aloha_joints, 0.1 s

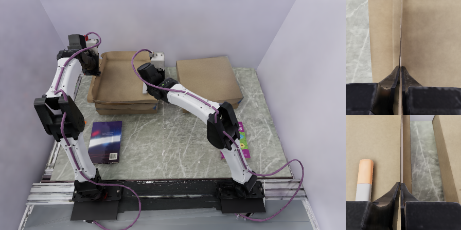R joints 47 129 117 -22 42 24, 481 55 196, 91 -2 -41, -1 -100 1, 2. L joints 6 119 115 -46 5 5, 525 351 186, 64 -2 -77, -2 -100 1, 2. Camera -122 7 858, 51 -3 -86, -2 -100 2
[0.105, 2.085, 2.004, -0.809, 0.082, 0.090, 0.02, 0.812, 2.252, 2.037, -0.386, 0.739, 0.416, 0.02]

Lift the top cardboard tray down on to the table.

[0.061, 1.858, 1.778, -0.744, 0.022, 0.026, 0.00, 0.849, 2.030, 1.765, -0.295, 0.784, 0.439, 0.00]
